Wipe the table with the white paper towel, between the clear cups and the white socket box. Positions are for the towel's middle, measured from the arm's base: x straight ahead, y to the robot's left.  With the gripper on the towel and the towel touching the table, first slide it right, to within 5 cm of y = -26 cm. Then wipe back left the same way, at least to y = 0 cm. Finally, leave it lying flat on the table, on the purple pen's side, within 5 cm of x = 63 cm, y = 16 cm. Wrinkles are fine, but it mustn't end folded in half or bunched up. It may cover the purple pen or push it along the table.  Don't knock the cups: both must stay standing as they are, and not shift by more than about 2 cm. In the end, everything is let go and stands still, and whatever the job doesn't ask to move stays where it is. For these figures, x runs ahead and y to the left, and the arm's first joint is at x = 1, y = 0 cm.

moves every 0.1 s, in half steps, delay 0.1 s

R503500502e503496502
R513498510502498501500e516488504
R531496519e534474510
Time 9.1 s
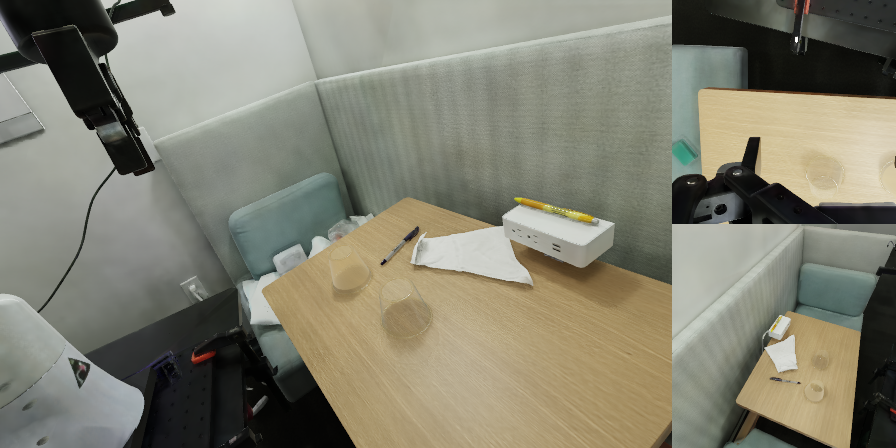C529 R443516323500598479449518584088e331441294

R551494535504494500500e557456518
R575492551506490501500e584438526
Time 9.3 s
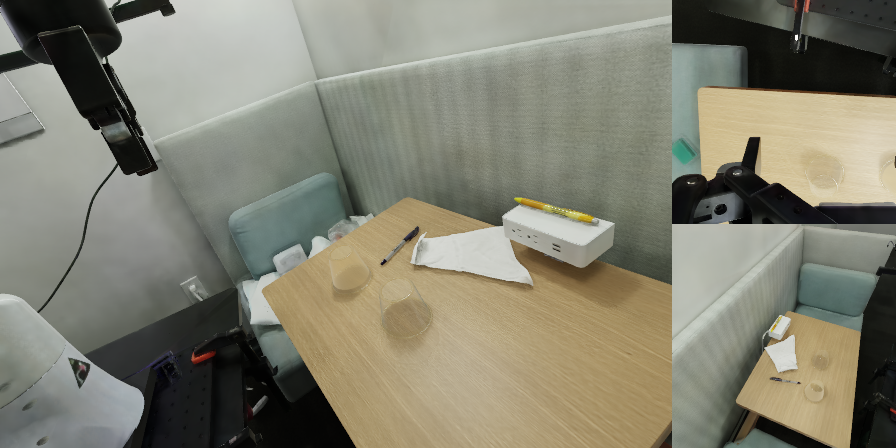C529 R445516324501598479449518584088e332440294

R596496567507488504500e613426535
R616504580510488508500e641418546
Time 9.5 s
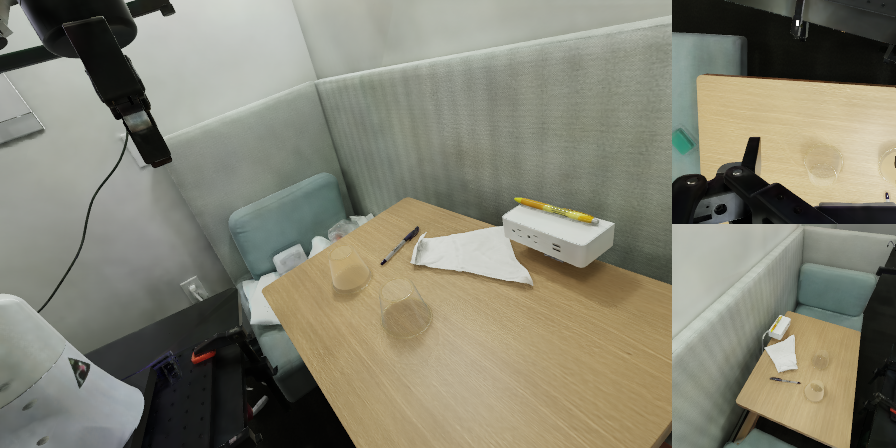C529 R449516327503598481447518583088e336437295

R633516590510486508500e668416556
R649532599511486509500e691422567
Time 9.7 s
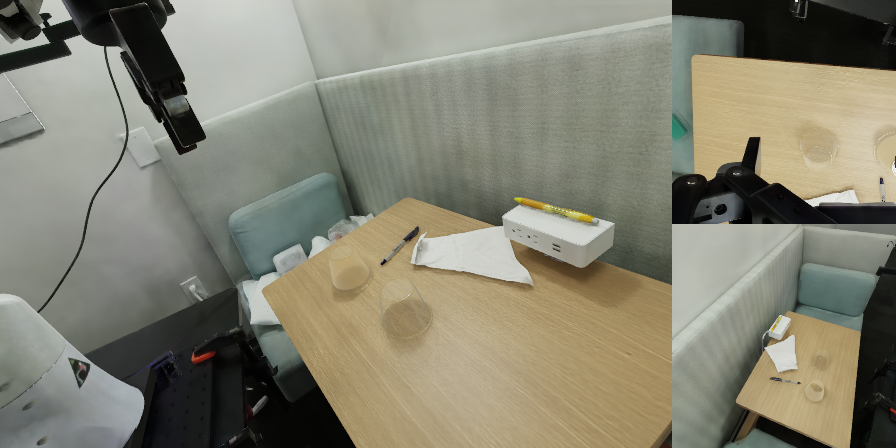C529 R457516332503598483445516582088e344432298

R660550607510486510500e708436574
R668570614510486510500e723454580
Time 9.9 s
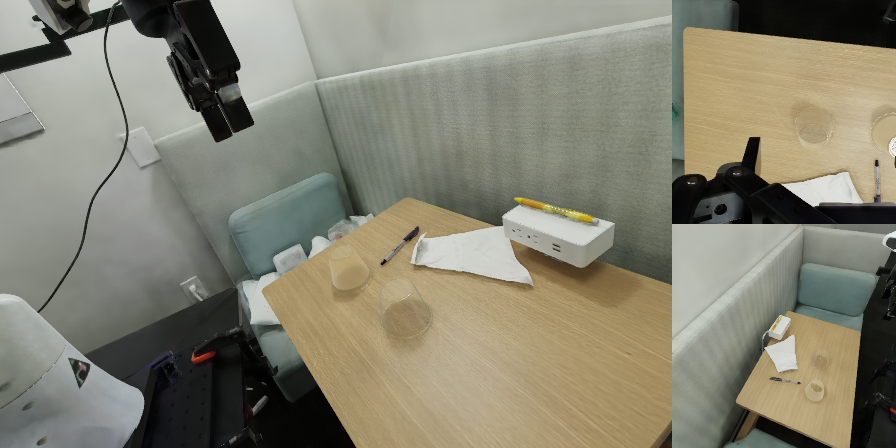C529 R466518338503599485442514580088e356427302

R673590617511486509500e733476588
R675612618511488509500e737500593
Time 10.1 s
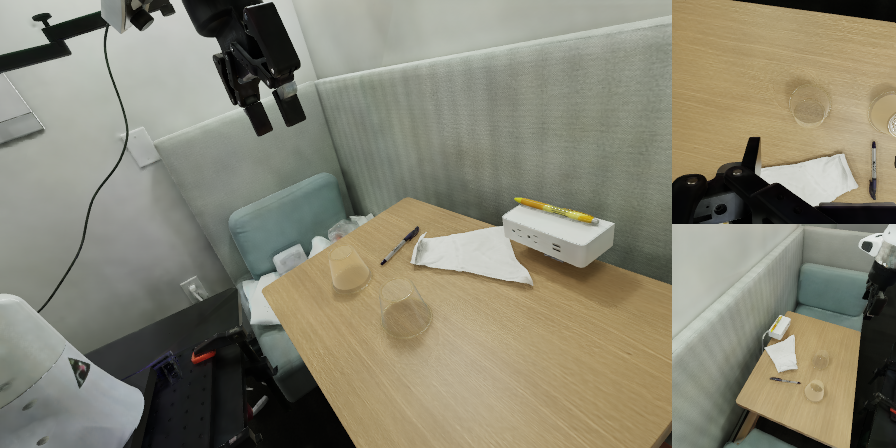C529 R477523346503599488439511578088e369423307

R672634614511488509500e735526596
R665652610511488509500e729550595
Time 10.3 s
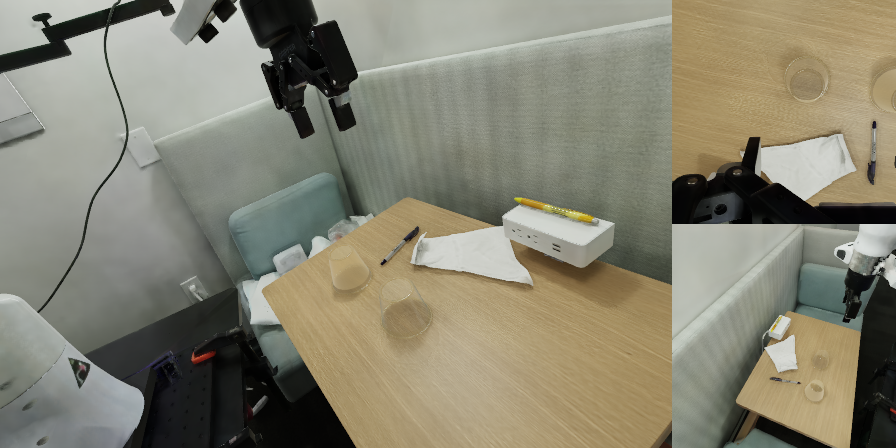C529 R486528352502599490437509577088e381422312

R657668605510490506500e715572594
R643678597510490503500e699592590
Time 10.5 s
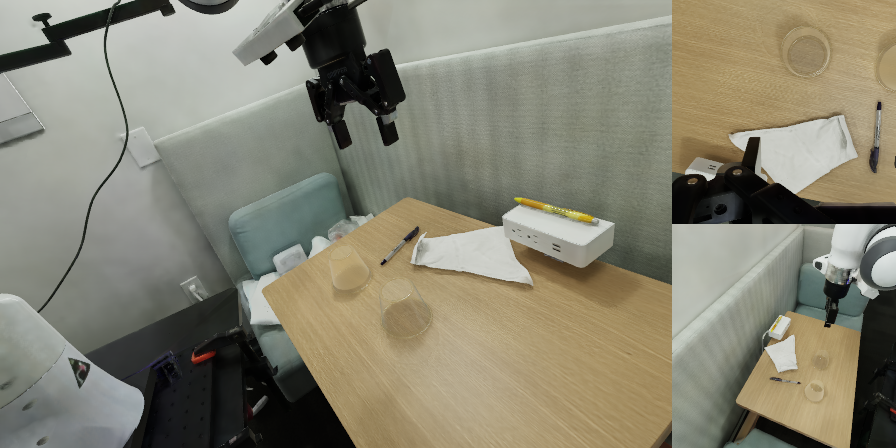C529 R499542361501600493434506575088e400425319

R626684590510492503500e679606586
R611682580508492502500e658616578
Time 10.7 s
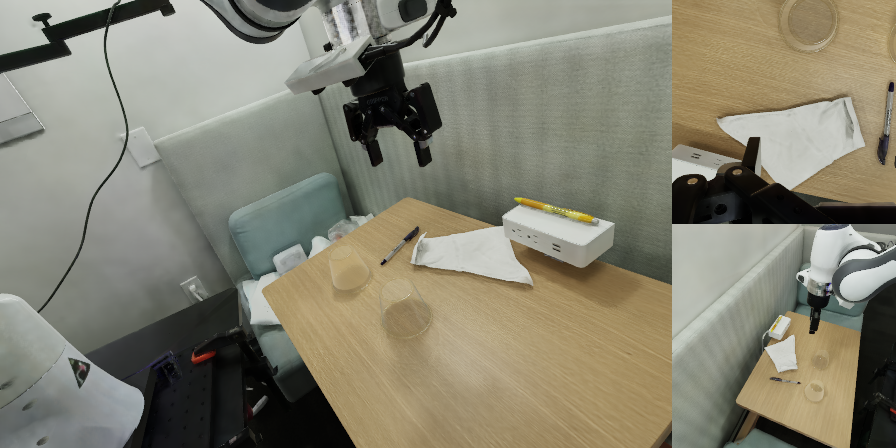C529 R508556368500600495433504574088e414431326

R596676570506492501500e637620571
R582662559505494498500e615618561
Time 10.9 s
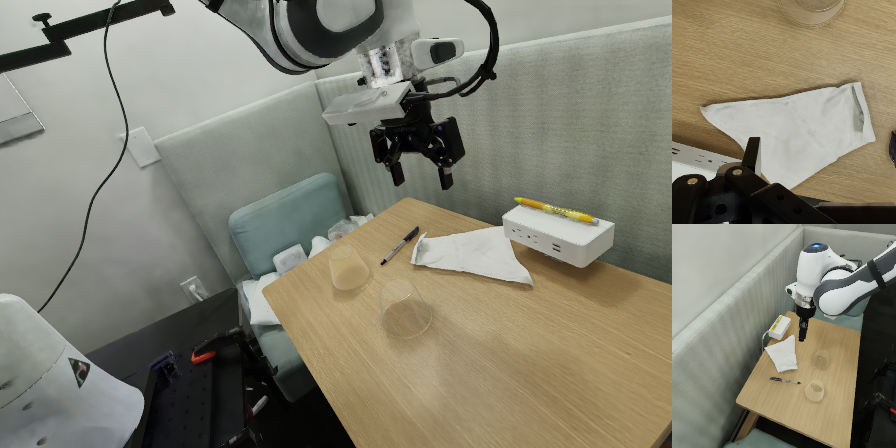C529 R514570373499600497431502573088e425439331

R567646549505494498500e593610551
R554622539505496498500e571596542
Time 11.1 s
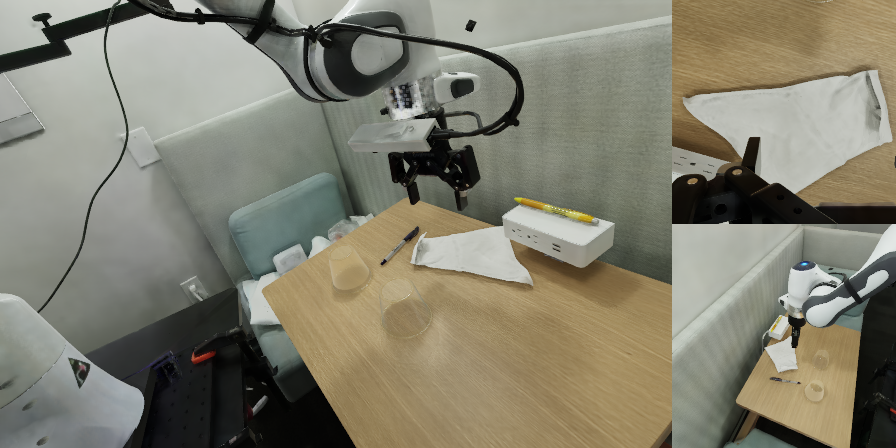C529 R519582377499600498430501572088e434447335

R544592531504496497500e551578533
R536558522e533554523
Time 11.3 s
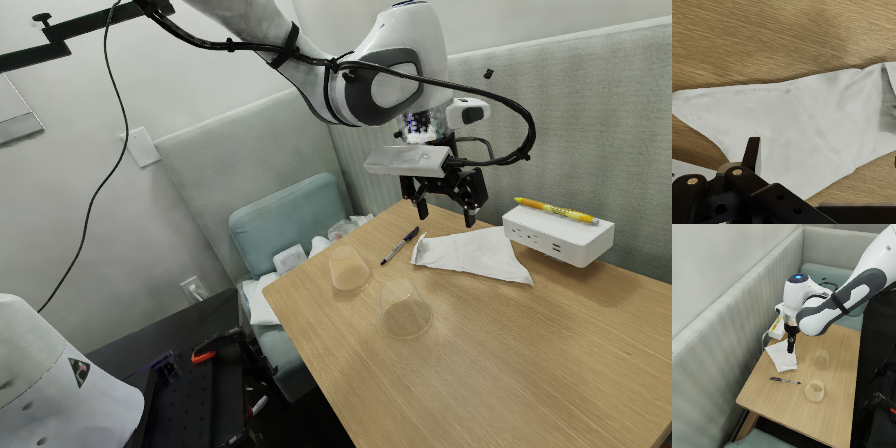C529 R521592379498600499430500571088e439453338

R530528517e517532514
R524506511
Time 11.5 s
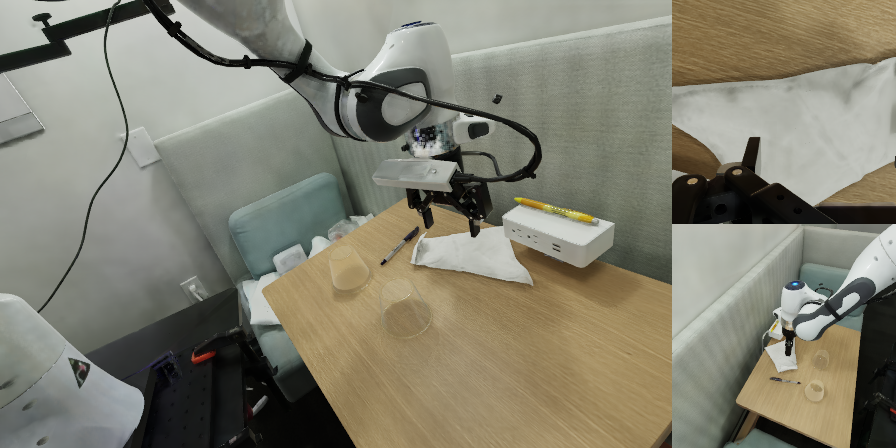C529 R522598380498600499430500571088e442458339

R518494508
R515492506
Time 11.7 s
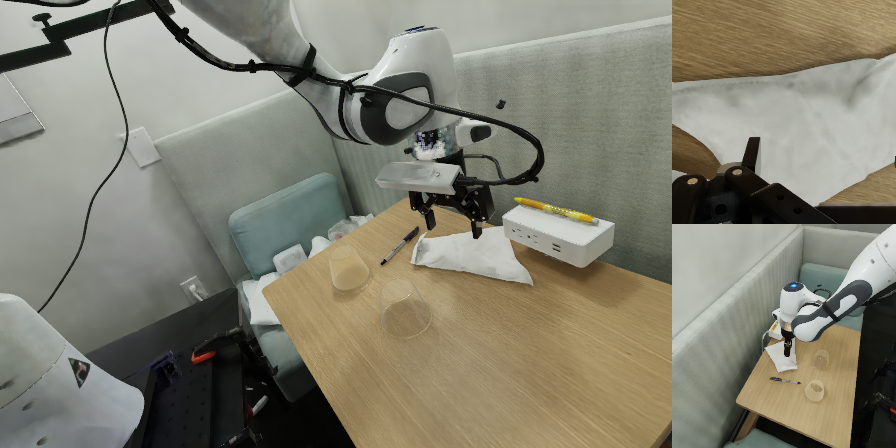C529 R523599381499600499430500571088e442459340

R513494505
R511494504
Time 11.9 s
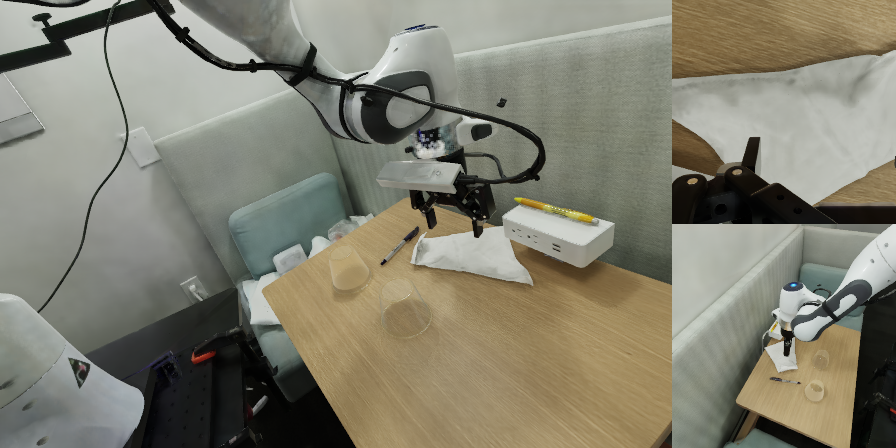C529 R524598381499600499429500571088e442459340

R508496502
R505498503
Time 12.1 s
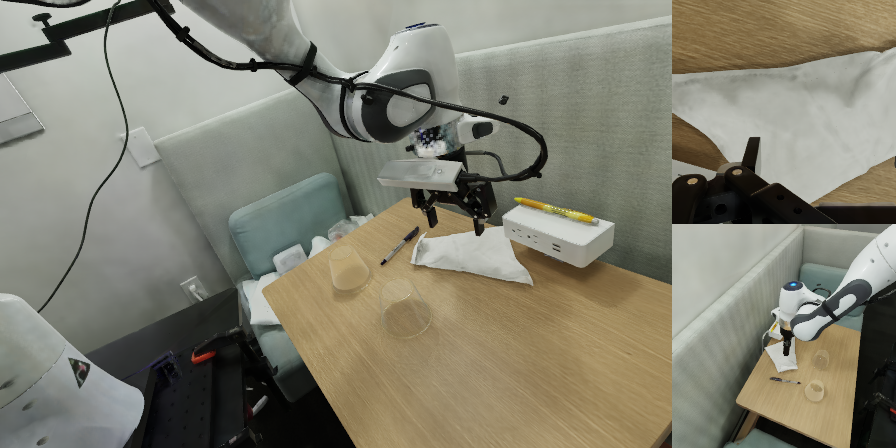C529 R525598381500600499429500571088e442459340

hold
hold
